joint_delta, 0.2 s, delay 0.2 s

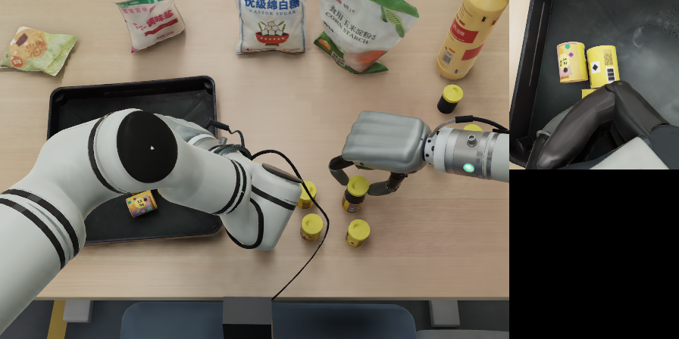R joints 56 -85 -23 -65 -106 65 12, 317 -140 79, -37 23 -90, 33 94 10, 29, tips -19 95 120, -35 120 144, -32 75 86, -48 77 74, -62 75 62. L joints -101 -124 -9 -50 -59 78 76, 348 147 29, -33 26 -91, 93 27 -26, 26, tips 2 95 119, 20 121 143, 21 76 82, 37 80 72, 54 79 61. Camera 6 -17 867, 39 3 -92, 2 -100 -3

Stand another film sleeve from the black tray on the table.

R473445500578494514513493t500500500 L484590476372489546478499r500500500
